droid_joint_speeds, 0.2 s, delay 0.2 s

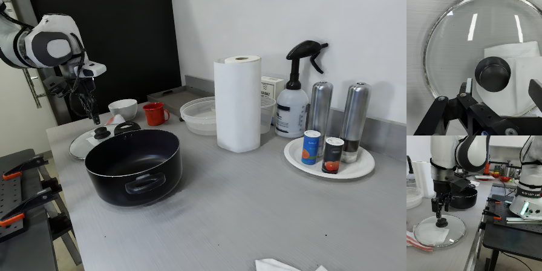R joints 11 14 13 -150 -10 168 33, 394 212 102, 4 7 -100, -2 100 7, 72. Camera 262 -668 396, 50 74 -44, 80 -59 -9

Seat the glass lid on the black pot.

[0.00, 0.00, 0.00, 0.00, 0.00, -0.01, 0.00, 0.18]
